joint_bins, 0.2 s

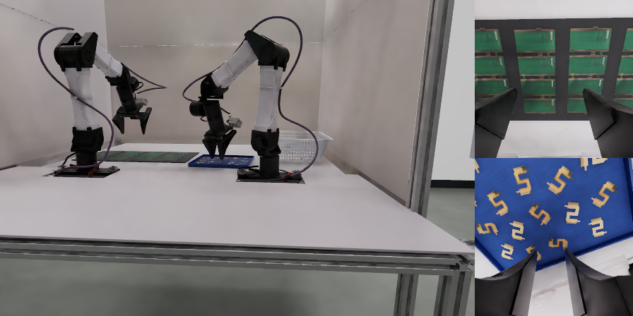R joints 59 85 51 -55 23 90, 150 -116 42, 34 -18 -93, -51 -86 -2, 38. L joints -3 83 62 -38 -1 -1, 332 290 116, 51 -1 -86, -2 -100 0, 94. Camera -890 -273 226, 98 8 -18, 8 -100 0

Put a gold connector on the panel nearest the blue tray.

128 128 128 129 128 128 101 128 128 128 128 128 128 255
